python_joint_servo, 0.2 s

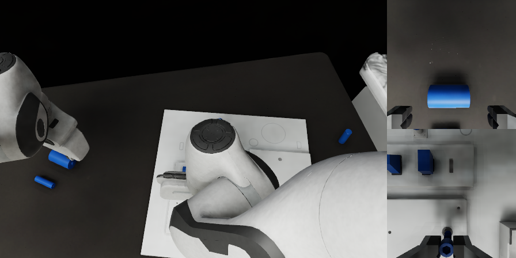R joints 11 1 13 -149 -2 150 86, 399 -70 45, 0 -1 -100, -26 -97 1, 12. L joints 8 18 -7 -120 3 138 79, 581 257 73, 0 -1 -100, -58 -82 1, 75. Camera 143 7 765, 53 -9 -85, -18 -98 0
right.servo_j([0.194, 0.026, 0.222, -2.604, -0.032, 2.625, 1.497])
right.gripper.move(0.012)
left.servo_j([0.139, 0.308, -0.130, -2.097, 0.045, 2.400, 1.384])
left.gripper.move(0.075)

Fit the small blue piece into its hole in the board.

right.servo_j([0.194, 0.029, 0.221, -2.606, -0.034, 2.637, 1.500])
right.gripper.move(0.000)
left.servo_j([0.133, 0.340, -0.123, -2.102, 0.064, 2.442, 1.370])
left.gripper.move(0.076)
